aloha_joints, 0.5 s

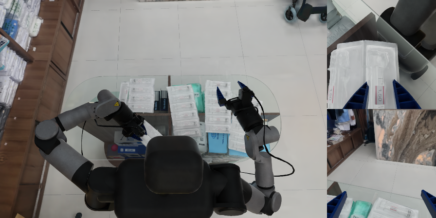R joints 11 -40 -29 -136 118 -49 84, 436 -317 212, 92 26 -28, 27 -96 -2, 102. L joints -70 72 -69 -111 -59 -71 -3, 234 105 77, -42 -44 -79, -73 68 0, 29. Camera 14 -9 1178, 31 0 -95, -2 -100 -1
[-1.221, 1.251, -1.212, -1.931, -1.021, -1.234, -0.046, 0.29, 0.194, -0.692, -0.502, -2.366, 2.058, -0.854, 1.465, 1.00]

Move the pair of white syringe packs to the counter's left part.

[-1.124, 1.423, -1.182, -1.822, -0.933, -1.177, 0.007, 0.22, 0.194, -0.692, -0.502, -2.366, 2.058, -0.854, 1.465, 1.00]
